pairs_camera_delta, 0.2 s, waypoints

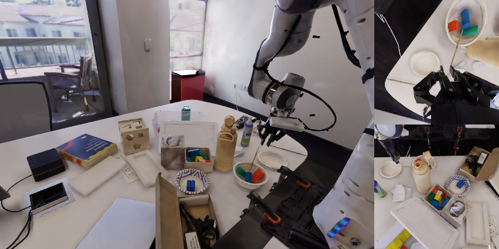R 382 92 950, -15 85 50, -98 -18 0, 26. Camera 641, 4 -88 -46

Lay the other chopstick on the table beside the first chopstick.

position x=-20 y=+3 z=-26 rotation rx=+1.7 ry=+9.1 rz=+5.3 grip=-1
